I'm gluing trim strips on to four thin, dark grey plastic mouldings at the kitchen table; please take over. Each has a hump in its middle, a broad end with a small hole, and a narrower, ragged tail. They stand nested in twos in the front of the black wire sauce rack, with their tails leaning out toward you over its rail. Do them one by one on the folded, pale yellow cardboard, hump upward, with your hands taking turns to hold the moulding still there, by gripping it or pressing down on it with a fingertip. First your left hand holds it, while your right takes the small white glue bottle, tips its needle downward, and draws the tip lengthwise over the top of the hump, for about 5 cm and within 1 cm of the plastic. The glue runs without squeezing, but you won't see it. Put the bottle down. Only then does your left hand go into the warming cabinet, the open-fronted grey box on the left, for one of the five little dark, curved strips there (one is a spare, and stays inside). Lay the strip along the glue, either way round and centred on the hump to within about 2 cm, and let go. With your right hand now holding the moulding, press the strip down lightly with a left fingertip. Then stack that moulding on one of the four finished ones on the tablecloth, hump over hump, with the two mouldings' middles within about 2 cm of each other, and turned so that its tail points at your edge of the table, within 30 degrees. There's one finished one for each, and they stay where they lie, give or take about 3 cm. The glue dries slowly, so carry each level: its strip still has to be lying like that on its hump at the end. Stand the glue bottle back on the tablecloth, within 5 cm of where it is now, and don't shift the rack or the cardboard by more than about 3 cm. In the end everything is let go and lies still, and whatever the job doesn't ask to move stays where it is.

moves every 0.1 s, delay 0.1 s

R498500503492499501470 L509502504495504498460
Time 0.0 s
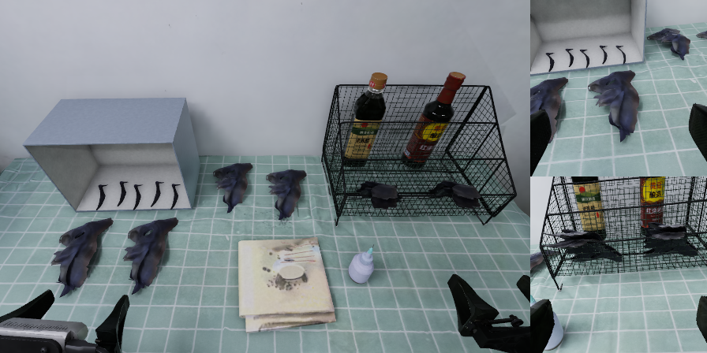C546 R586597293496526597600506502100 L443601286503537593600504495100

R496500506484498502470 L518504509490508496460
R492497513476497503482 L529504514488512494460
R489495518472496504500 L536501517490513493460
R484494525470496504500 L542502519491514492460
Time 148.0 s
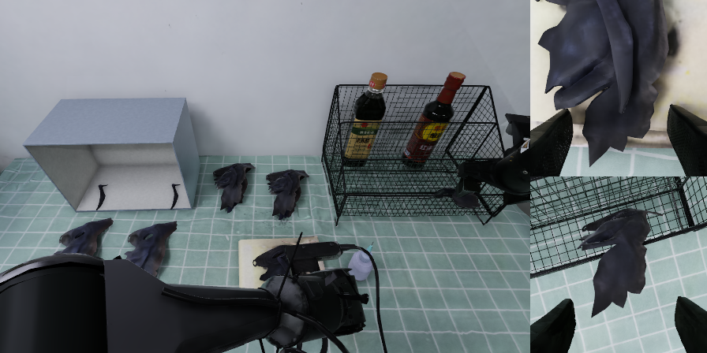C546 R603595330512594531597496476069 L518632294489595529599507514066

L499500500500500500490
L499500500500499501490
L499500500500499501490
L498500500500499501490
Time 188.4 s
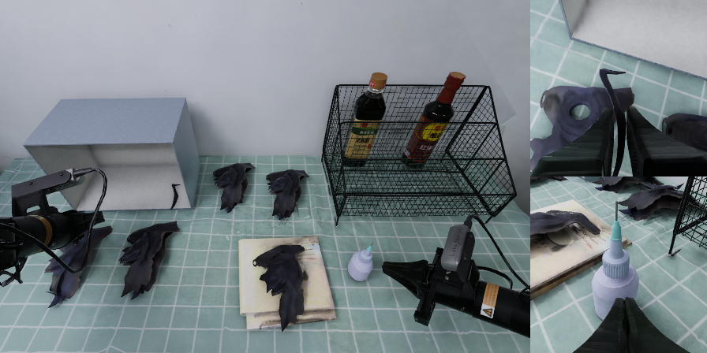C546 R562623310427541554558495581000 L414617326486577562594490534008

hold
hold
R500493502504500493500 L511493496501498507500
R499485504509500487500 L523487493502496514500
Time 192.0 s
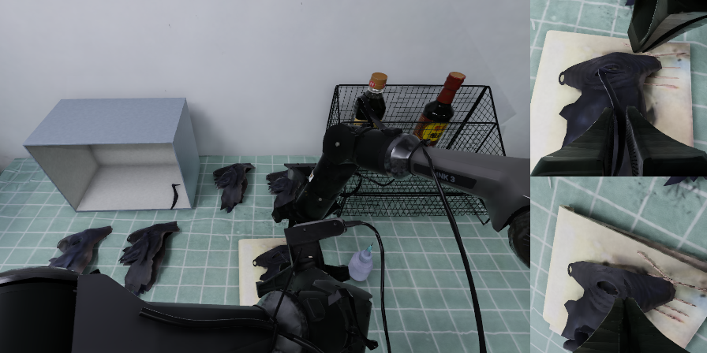C546 R518621323469594486585534540000 L518620306488580559598500520008

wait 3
R498509498 L499506500502506500500
R496518496 L499512501504513500500
R496521496 L501514501504513499500
R497521496 L506510502503509497500
R498518497 L508503502502505496500
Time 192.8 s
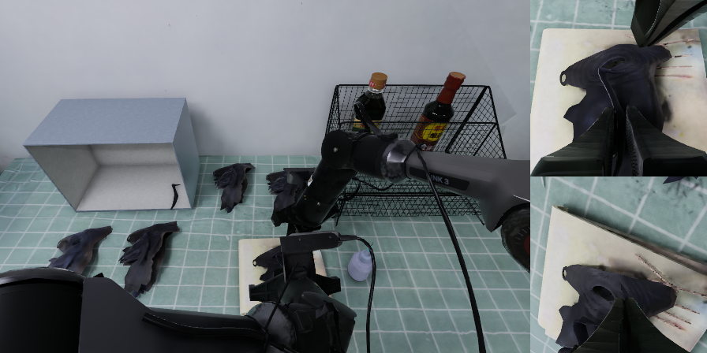C546 R518624323469594486585534539000 L516625305491578562599503511008

R498515497 L507500501501503497500
R499514497 L505500500501502498500
R499514497 L504500500
R499511497 L504500500
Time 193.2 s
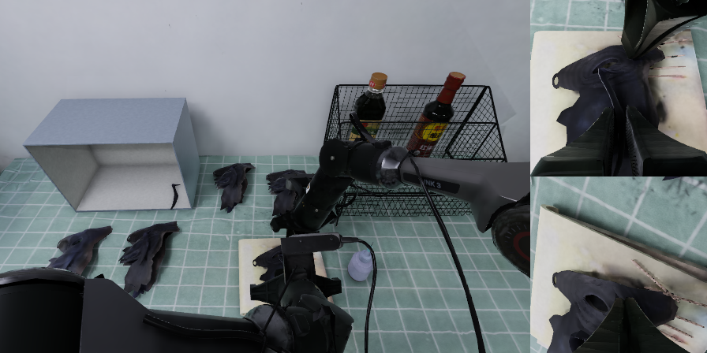C546 R518628323469594486585534539000 L517625306494578563600501508008

R499508498 L503500500
R499505498 L503500500
R499505497
R499505497
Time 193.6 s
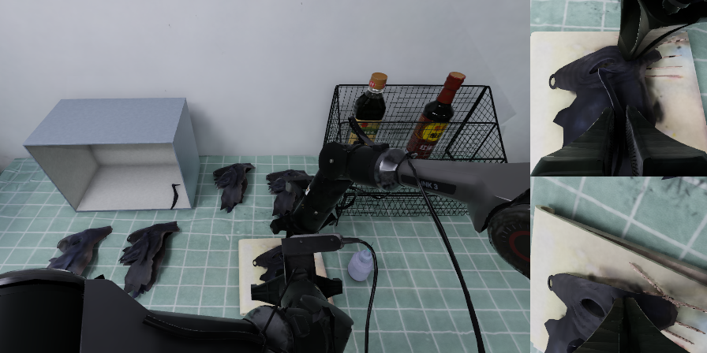C546 R518629323469594486585534539000 L517625306495577563600500507008

R499505497
R500504497
R500504497
R500504496
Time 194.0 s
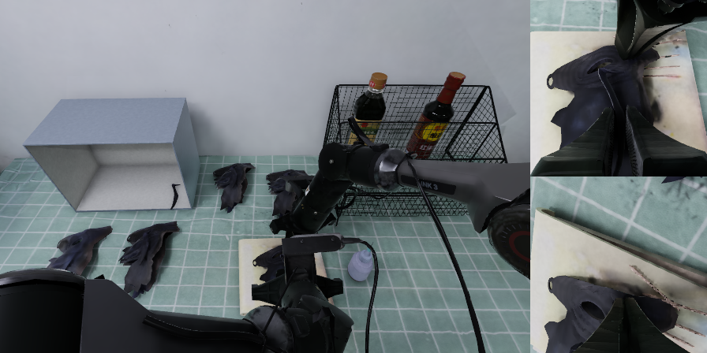C546 R518630323468594487585534540000 L517625306496577563600500507008

R500503496
R500503497
R500503497
R500503497
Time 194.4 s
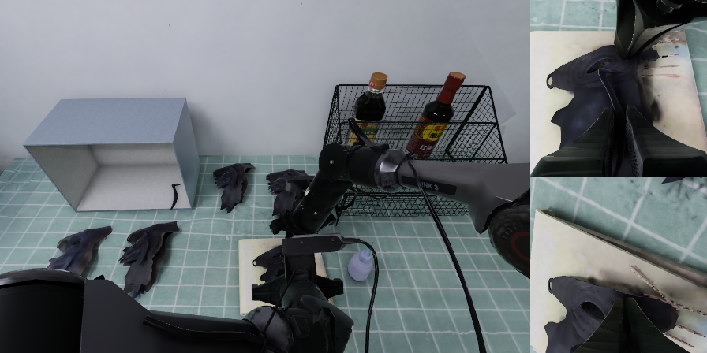C546 R518630323468594487585534540000 L518625306496577563600500507008

R500503497
R500502497
R500502497
R500502497
R500502498
R500502498
R500502498
R500502498
R500502498
R500502498
R500502498
R500502498
R500502498 L500500500500500500515
R500502498 L500500500500500500515
R500502498 L500500500500500500509
R500502498
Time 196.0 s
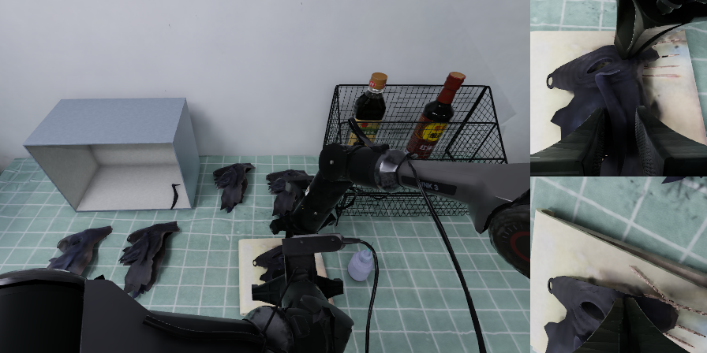C546 R518630323468594487585534540000 L518625306496577563600500507021

R500502498
R500502498
R500502498 L499490498
R500502498 L499480496
R500502498 L499481497
